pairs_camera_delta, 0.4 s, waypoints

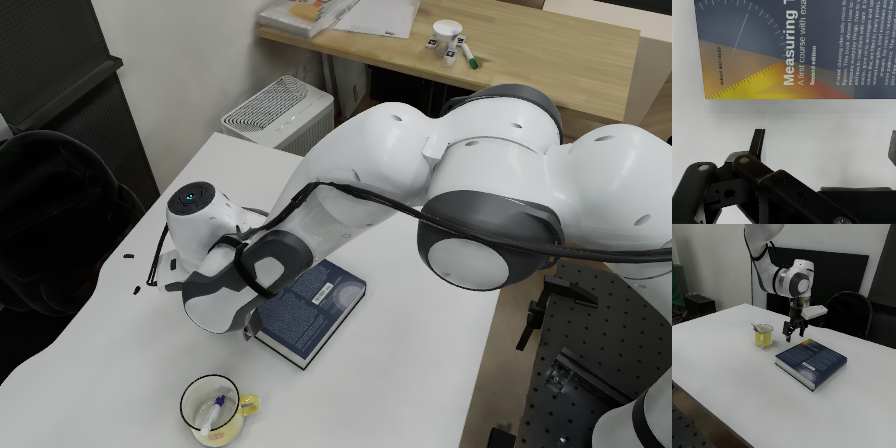R -194 186 1029, 2 65 76, 82 42 -39, 89. Camera 962, 0 -65 -76

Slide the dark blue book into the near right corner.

position x=-5 y=+24 z=+31 rotation rx=+0.4 ry=-0.8 rz=+0.8
